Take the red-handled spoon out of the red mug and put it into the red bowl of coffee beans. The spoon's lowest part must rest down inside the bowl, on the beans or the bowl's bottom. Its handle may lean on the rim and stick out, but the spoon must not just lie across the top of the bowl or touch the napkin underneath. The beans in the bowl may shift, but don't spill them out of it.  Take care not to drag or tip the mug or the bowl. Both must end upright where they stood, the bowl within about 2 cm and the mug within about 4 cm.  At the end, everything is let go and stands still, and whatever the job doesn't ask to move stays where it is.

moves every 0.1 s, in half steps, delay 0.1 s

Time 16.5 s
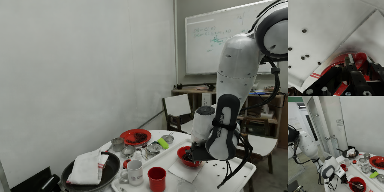C514 R561638429501594534400500502016e589488354

hold
R498496498
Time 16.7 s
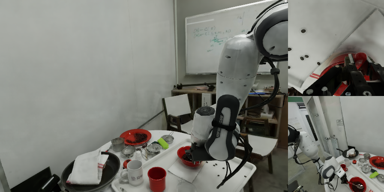C514 R561639429500594534400500502016e589488354

R500496498
R502496498
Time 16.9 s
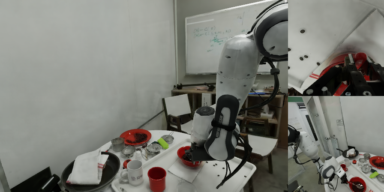C514 R560639429500594534400499503016e589488354

R502496498
R502496498
R502496498
R502496498
R502496498
R502496498500498498540
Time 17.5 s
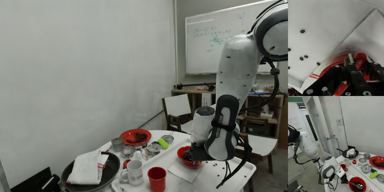C514 R560639429500594534400499503016e589488354

R502496498500498498540
R502494498500498498540
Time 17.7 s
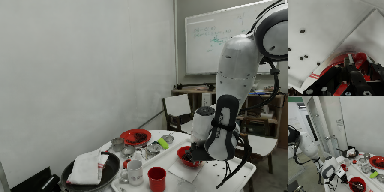C514 R560639429500594534400499503021e589488354

R502492498500500498540
R503472495500500498540
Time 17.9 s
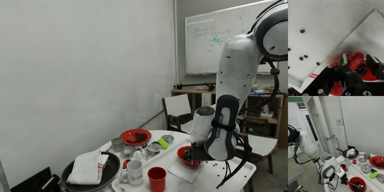C514 R560639429500594534400500502039e589488354

R504454491500500498540
R506430485498500500531
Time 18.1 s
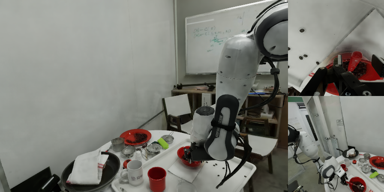C514 R560638429500594535400499502057e589487354

R507412477498500498522
R511400472497500497513
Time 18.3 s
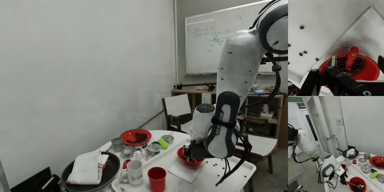C514 R559632429499593536400498501079e590483351

R514392466495502497505
R514400464495502497500
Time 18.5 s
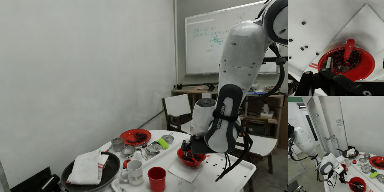C514 R558625428499593536400498501084e592478349

R516408465495502497500
R519438472495502495500
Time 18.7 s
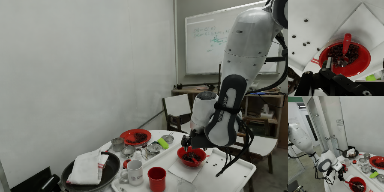C514 R558619427499593536400498501084e593473347

R519464478495502495500
R518484486495500495500
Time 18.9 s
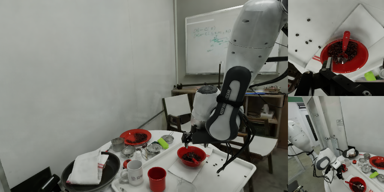C514 R559615425499593536400498502084e595469344

R514494493
R513498497
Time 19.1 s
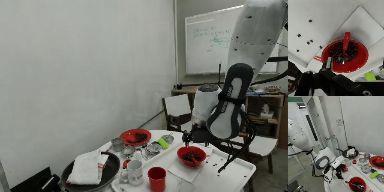C514 R559614424499594535400498502084e596468343

R511496498
R506496499
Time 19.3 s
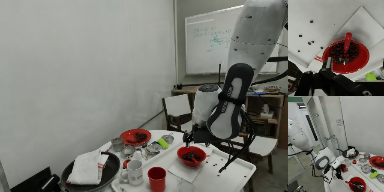C514 R560614424500594534400499502084e596468343

R504494499
R500496498
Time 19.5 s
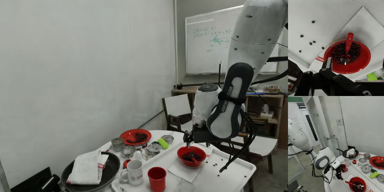C514 R561614424501594534400500502084e596467343

R500498500
hold
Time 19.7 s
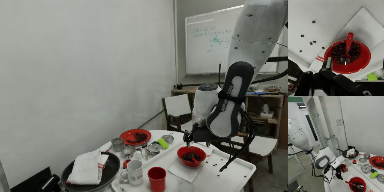C514 R560613424501594534400500502084e597467343

hold
hold
hold
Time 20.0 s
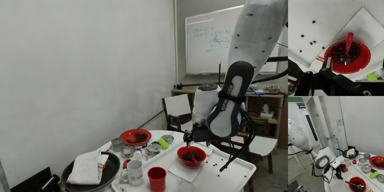C514 R561613424501594534400500502084e597467343

hold
hold
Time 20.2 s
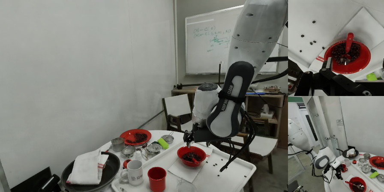C514 R561613424501594534400500501084e597467343

hold
hold
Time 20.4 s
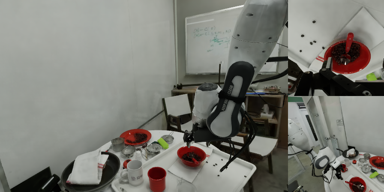C514 R561613424501594534400501501084e597467343

hold
hold
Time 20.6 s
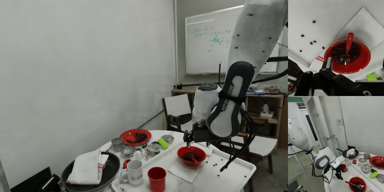C514 R561613424501594534400501501084e597467343

hold
hold
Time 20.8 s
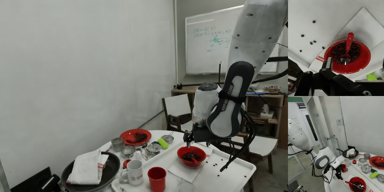C514 R561613424501594534400501501084e597467343

hold
hold
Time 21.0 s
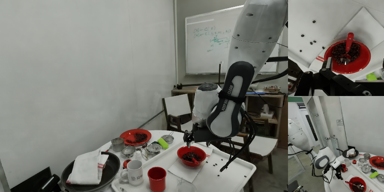C514 R561613424501594534400501501084e597467343

done
